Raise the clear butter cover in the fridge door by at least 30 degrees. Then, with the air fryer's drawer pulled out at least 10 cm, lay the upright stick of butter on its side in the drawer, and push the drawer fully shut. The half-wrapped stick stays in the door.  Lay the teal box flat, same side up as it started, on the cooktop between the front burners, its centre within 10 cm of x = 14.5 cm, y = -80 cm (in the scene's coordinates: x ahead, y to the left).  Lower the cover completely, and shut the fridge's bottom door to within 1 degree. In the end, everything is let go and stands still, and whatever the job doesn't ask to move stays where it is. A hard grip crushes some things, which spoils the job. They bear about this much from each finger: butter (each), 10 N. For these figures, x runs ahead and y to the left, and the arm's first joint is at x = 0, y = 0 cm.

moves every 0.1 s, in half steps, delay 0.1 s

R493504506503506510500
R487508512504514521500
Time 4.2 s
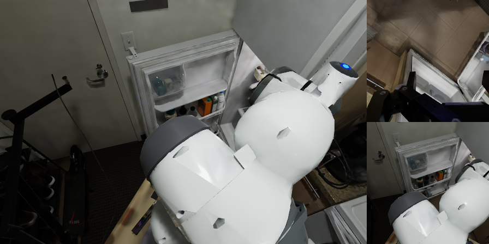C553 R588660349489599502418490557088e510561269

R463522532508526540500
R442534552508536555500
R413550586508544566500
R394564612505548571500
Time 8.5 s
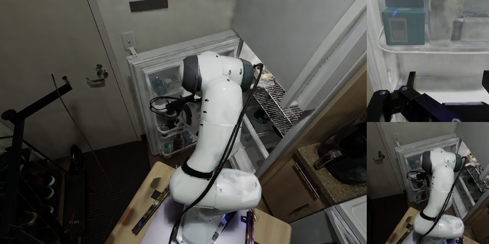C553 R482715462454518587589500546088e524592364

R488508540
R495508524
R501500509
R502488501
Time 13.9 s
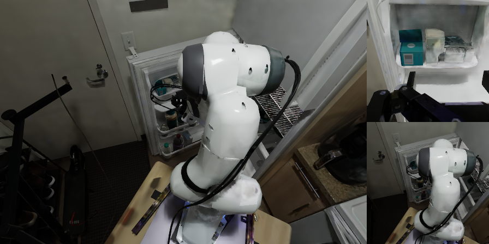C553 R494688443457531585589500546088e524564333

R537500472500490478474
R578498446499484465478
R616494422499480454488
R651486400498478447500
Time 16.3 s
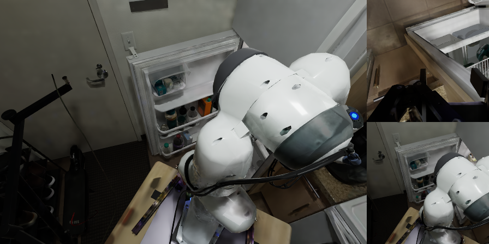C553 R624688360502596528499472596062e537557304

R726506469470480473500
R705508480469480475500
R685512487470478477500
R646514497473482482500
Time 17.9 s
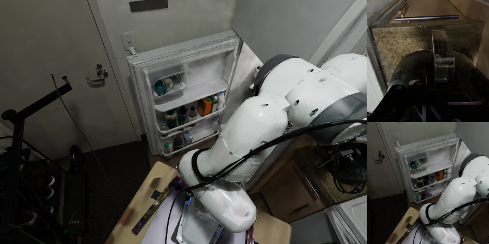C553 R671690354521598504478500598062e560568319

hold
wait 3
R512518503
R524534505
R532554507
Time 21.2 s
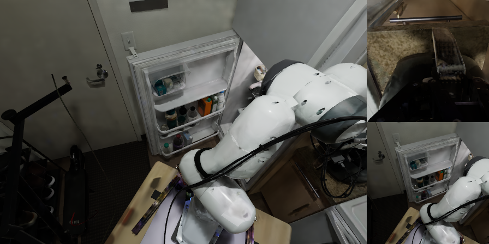C553 R671703355522597506478499597033e566573323

R321500457496502505490
R317500456496502505490
R319500457496502505490
R336500461498502506490
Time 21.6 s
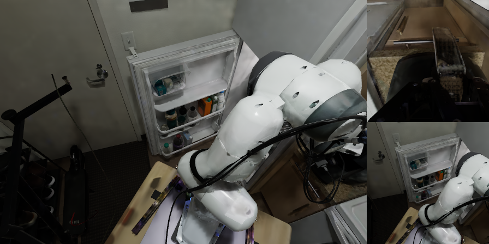C553 R653703350522597505477500597033e556566319

R355500465
R378500470
R394500474
R420500480
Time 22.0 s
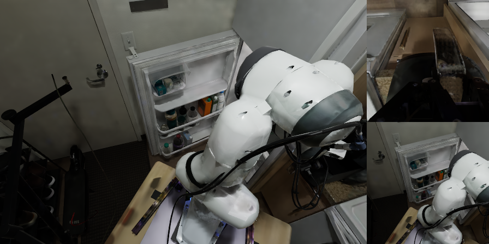C553 R637703347522598505477500597033e548561314

R441500485
R458498487
R468498489
R471498491
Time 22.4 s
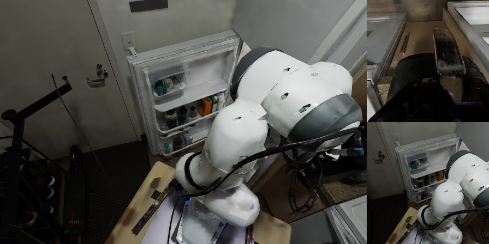C553 R632703346521598505477500597033e545560311

R473498491
R475498492
R483498493
R489498495
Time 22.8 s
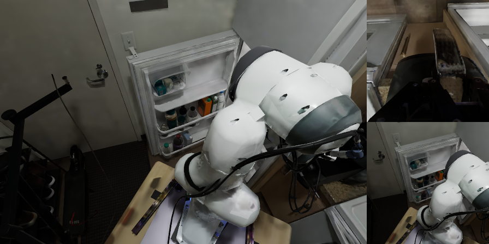C553 R630703345521598505477500597033e544559310

R489498495
R489498495
R489498495501502503518
R489498495501502503518
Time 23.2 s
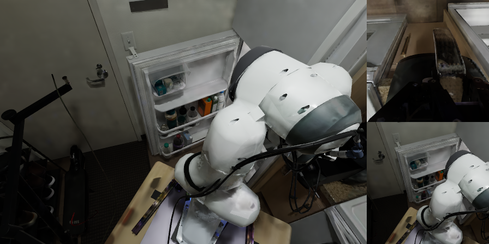C553 R630703345521598505477500597033e544559310

R489498495501502503518
R494498500501502503509
R500496504
R504496506
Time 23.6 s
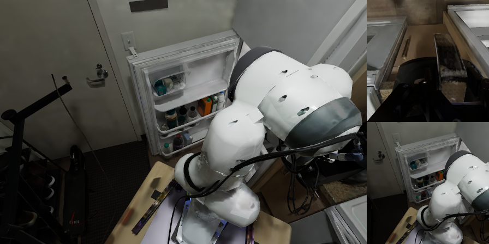C553 R628703344520598505478500597051e543559309

R505498504
R505500504
R505502504
R507502505
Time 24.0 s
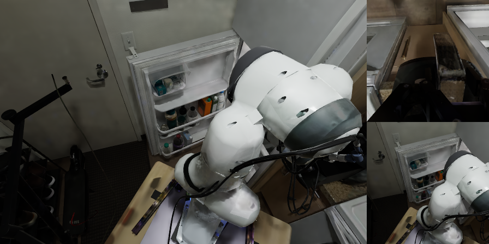C553 R628703344520598505478500597050e543559308

R507502505
R505502504
R507478503
R509454504499498497500
R485430522502506505500
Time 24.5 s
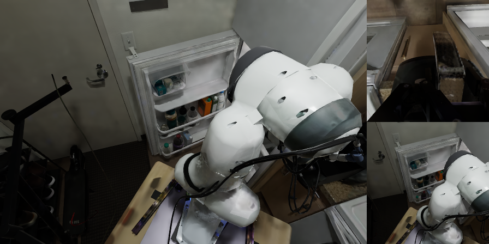C553 R629702345519598505478500598050e542558307

R456412538507512514500
R407432568515520526500
R367456593519526532500
R338486607526534543500
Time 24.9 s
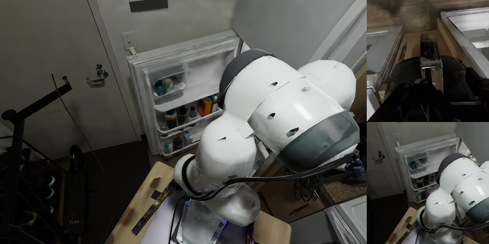C553 R623692352512599507486495599050e537557301

R322508609528542548500
R319512599531548556500
R322510592530552560500
R327502591528550559500
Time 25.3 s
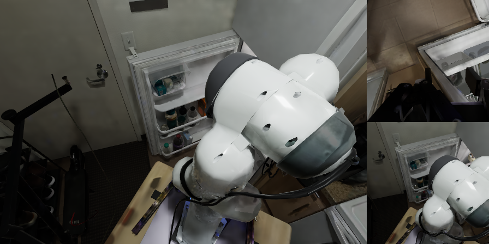C553 R597692370488597521510480597050e532556299

R330496593526548554500
R333494596522542548500
R335496597518538542500
R339498599513536538500
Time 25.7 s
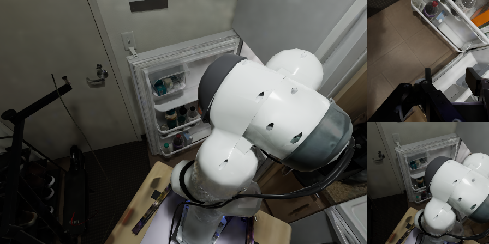C553 R571691387468586540538473588050e531556300

R343502598510534534500
R350508599507532531500
R359516598504530528500
R367522604501530524500
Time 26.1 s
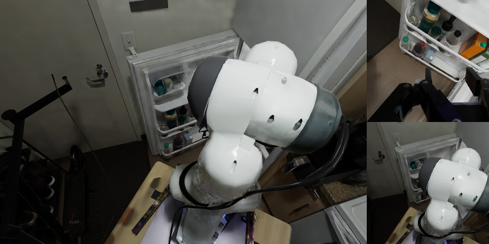C553 R544688405457573553557476579050e528556303

R376528609500528522500
R378534614501528520500
R381538618501526520500
R384542621500526517500
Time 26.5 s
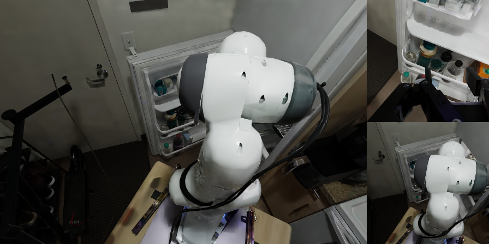C553 R519686422452562562570484570050e524557313

R387546624500528517500
R390548626499530519500
R393550625498530521500
R411552613498530521500
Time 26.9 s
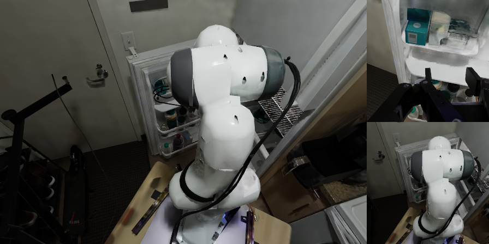C553 R497685441451551571580494560050e519561326

R427552604498530521500
R453552583498526516500
R472550564497524514500e469546565
R494546536496516505500e477532545
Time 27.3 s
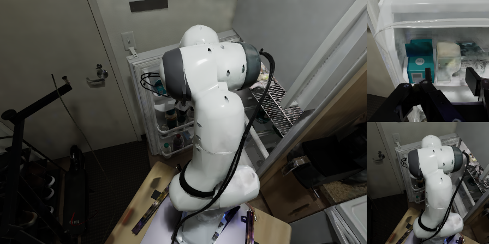C553 R482686455453542578587505549050e514567337

R509542515494510498500
R521538502494506493500
R528534496494504493500
R527534492494504493500
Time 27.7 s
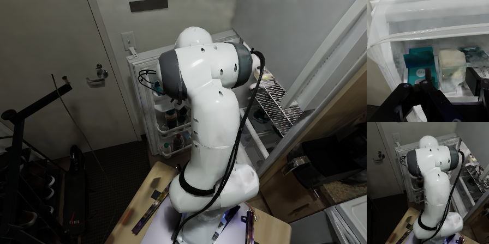C553 R478687461455539580589510545050e512570342

R526536489494502493500
R520534489494502493500
R513526488494500493500
R506514491496500494500
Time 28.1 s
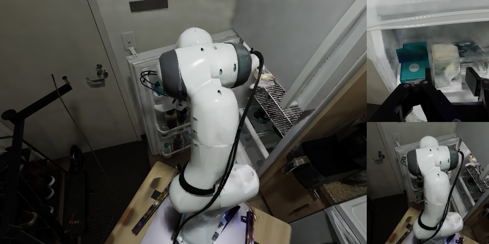C553 R481690461457541580590509543050e512571343

R500504494
R500496496
R501494498
R502492501
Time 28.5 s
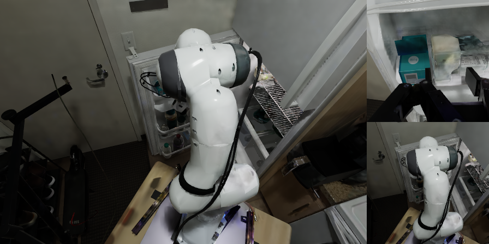C553 R481693460457543580590508544050e512571343

R502492501
R502490501
R502492501
R500494500
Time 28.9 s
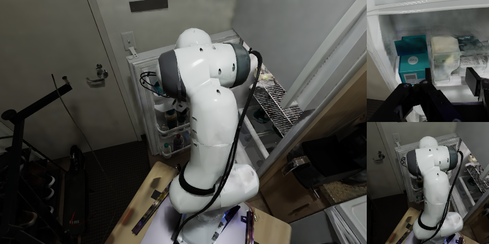C553 R482692460458543580590508543050e512571343

hold
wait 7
R492506514
R484510528
R479512541
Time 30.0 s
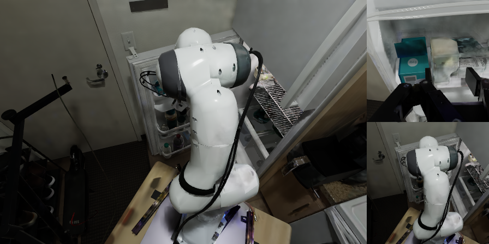C553 R482691460458543580590508543050e512571343

R473518551
R471522555
R472526558
R473526556
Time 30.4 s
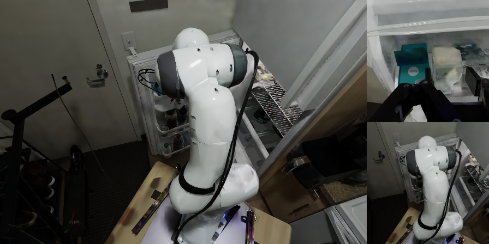C553 R479691465458542580590507544050e510573345

R476526555
R483524543
R487520531
R491518522
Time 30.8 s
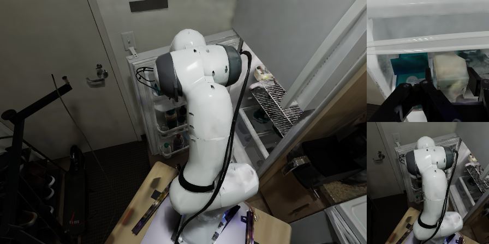C553 R476692470458542580590506544050e509576349

R493514517
R495512513
R495510513
R495510511
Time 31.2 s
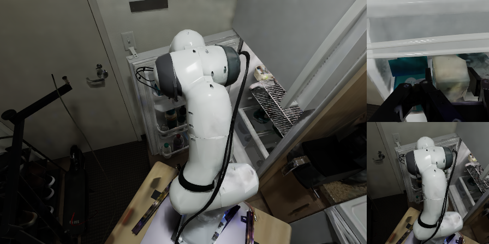C553 R476693471458542580590506544050e509577350

R496508509
R498506506
hold
hold
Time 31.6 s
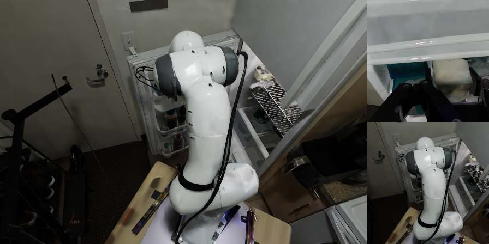C553 R475695473458543580590508543050e508579351

R501498498
R502496496
R502496496
R502496496
R502496496
R502496496
R502496496
R502496496
R502496496
R502496496
R502496496
R502498496
R502498496
R502500496
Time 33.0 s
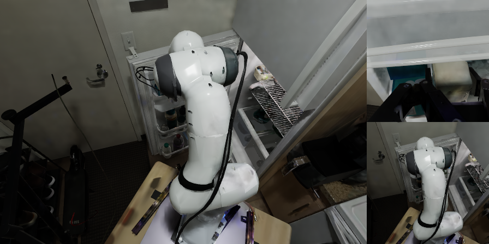C553 R475694473458543580590508543050e508579352

R502500496
R500500496
hold
hold
hold
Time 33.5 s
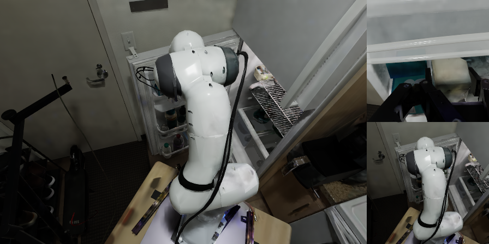C553 R475694472458543580590508543050e508579351

R500500500502498501488
R499500502502498501488
R499500502501500503491
hold
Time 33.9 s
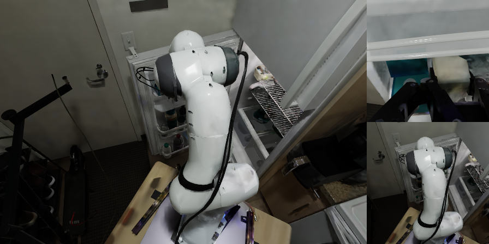C553 R476695472458543580590507544038e508578351

hold
hold
hold
hold
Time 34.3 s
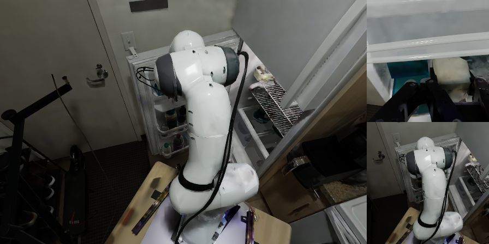C553 R475694472457543580590508544038e509578351

hold
hold
R500488500
R500474500
R509466482
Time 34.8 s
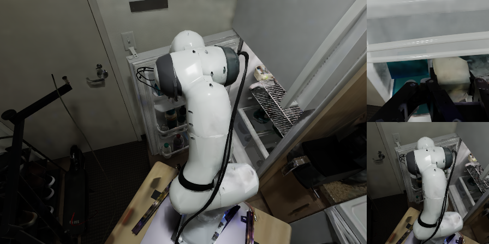C553 R475694472457542580590508544038e509578351

R519464464
R533470434
R544476412
R550478397
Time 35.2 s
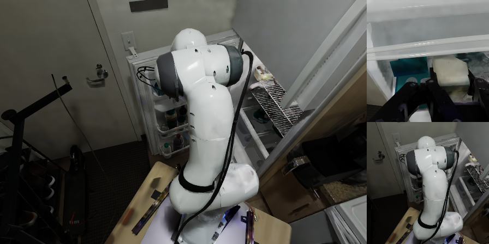C553 R478691468458542580590509543038e510575347

R553478392
R548478403503496497500
R543476416504496495500
R529476445507496494500
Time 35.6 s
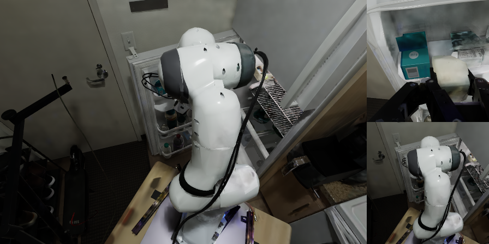C553 R484691454457544579590511542038e513569340

R517478470507498494500
R509480489506498496500
R505484498506498496500
R505486504506498496500
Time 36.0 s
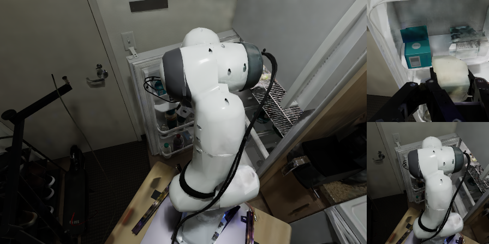C553 R487690448457544579590511543038e515566336

R507488505506498496500
R507490505504498495500
R506492502
R500494500
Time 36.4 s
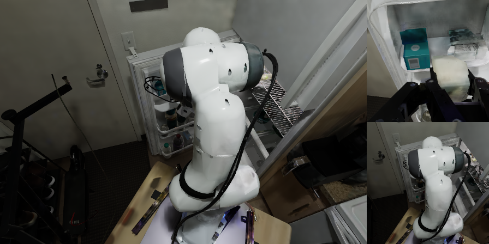C553 R487689449457542580590509543038e515566335

hold
R496502498
R496504498
R498504499
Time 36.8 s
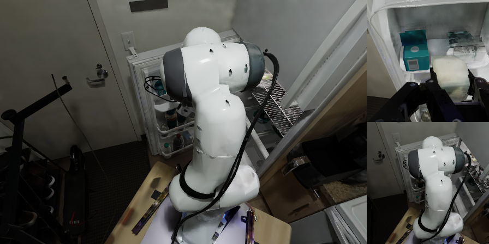C553 R488688449457542580589508544038e515565334

hold
hold
hold
R522500483503504499500
R543500468506506500500
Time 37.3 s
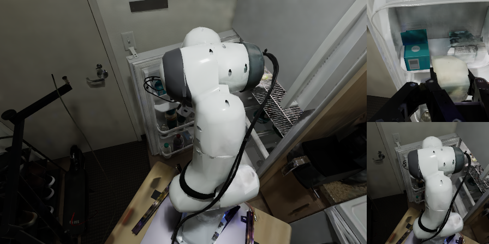C553 R487688449457542580589508544038e515565334

R582496443509510499500
R611488424513512499500
R639482408514514497500
R656476399516512498500
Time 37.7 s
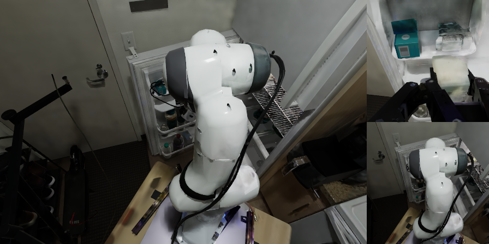C553 R498690442460541582591506541038e518563331

R660472394514510497500
R660470394514510497500
R655468395512510496500
R653468396512508496500
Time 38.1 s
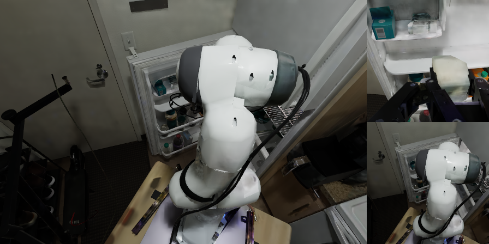C553 R522690427466539585593502537038e525560322

R652468398510508496500
R653468400511508494500
R655468401509510493500
R656468404507510492500
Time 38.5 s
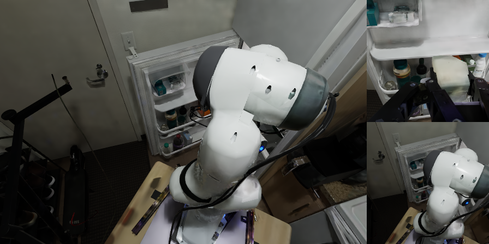C553 R545688411469538587594499534038e531557313

R657468406506510491500
R658468409504510491500
R663466413501510492500
R669466420497510492500
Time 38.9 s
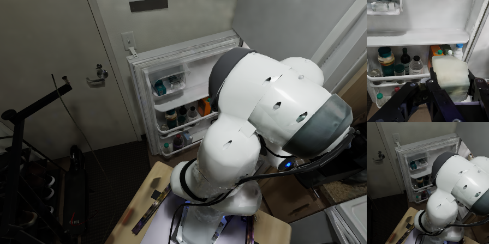C553 R568686396475539589595493530038e535557305

R678466430494510493500
R683468437491508494500
R688474442488508497500
R692484442486506498500
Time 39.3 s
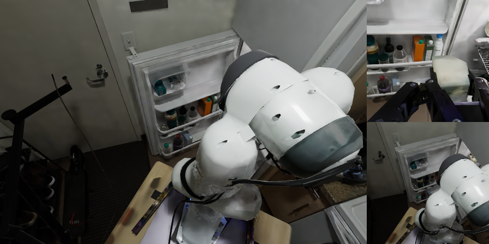C553 R591681384481542589596488526038e538557301

R694494443485506500500
R696502444484504502500
R696508444481502503500
R698512444481502505500
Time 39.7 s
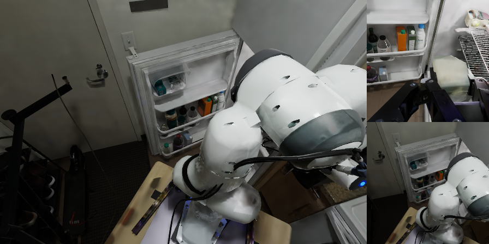C553 R617677375486547587596487523038e544559306

R698514444480500507500
R698516444480500507500e623580580
R684518445479500509500e621582564
R671520451479500509500
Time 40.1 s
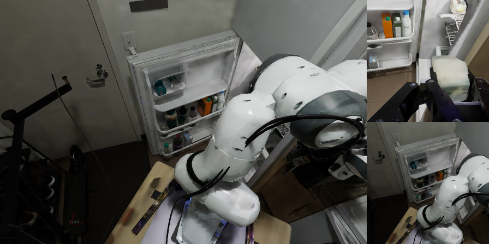C553 R643675365488553584597488522038e556565316

R637520465481500510500
R609520477483500510500
R569520494487498510500
R542516502492498510500
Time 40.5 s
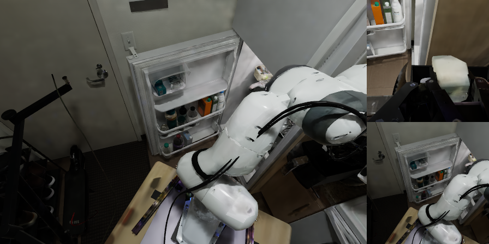C553 R661676358489560579597491521038e566573321

R526514506497498507500
R517510507500498506500
R513508505500498506500
R511506505500498506500
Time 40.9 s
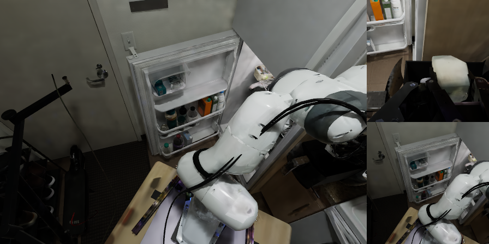C553 R664677358488562578597492522038e569575322

R512506503
R508506501
R506504502
hold
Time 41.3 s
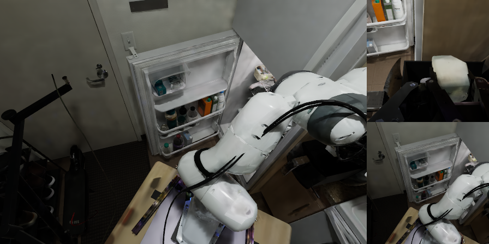C553 R666678358486562577597495522038e571577322

hold
R497498501
R496496500
R496498498
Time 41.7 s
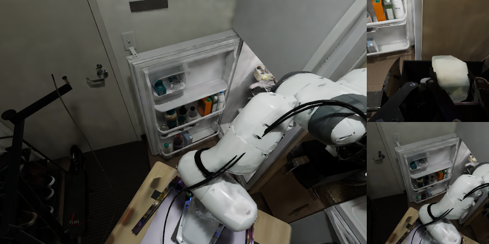C553 R666678359485562577597495522038e572578322

R496498498
R496498498
R496498498
R496498498
R496498498
R496498498
R496498498
R496498498
R496498498
R496496498
R498496499
R497498501
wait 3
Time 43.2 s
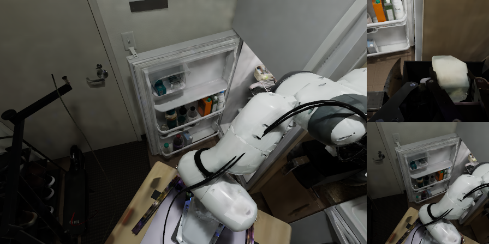C553 R666677358485561577597495522038e571577322

hold
hold
hold
hold
hold
